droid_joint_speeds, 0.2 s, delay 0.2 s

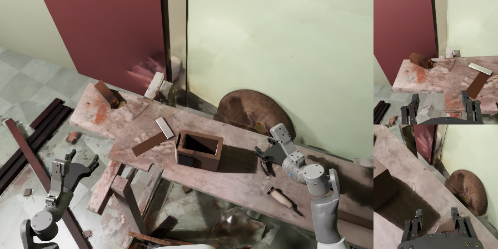R joints 9 46 7 -114 18 63 38, 499 -288 149, 72 33 -61, 49 -86 12, 49. L joints 12 28 -28 -126 -29 45 -25, 469 322 184, 93 -27 -24, -28 -96 -1, 72. Camera 48 10 1171, 47 -3 -88, -4 -100 1

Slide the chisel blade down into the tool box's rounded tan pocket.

[-0.12, 0.37, 0.00, 0.01, 0.06, 0.02, 0.28, 0.34, 0.00, 0.00, 0.00, 0.00, 0.00, 0.00, 0.00, 0.00]
